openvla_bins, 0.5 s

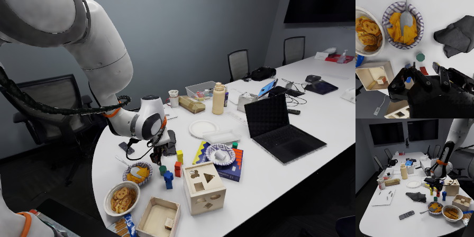R -78 206 755, 7 83 55, 39 -53 75, 60. Camera 683, -7 -83 -55

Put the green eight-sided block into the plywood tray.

126 138 135 128 128 129 176
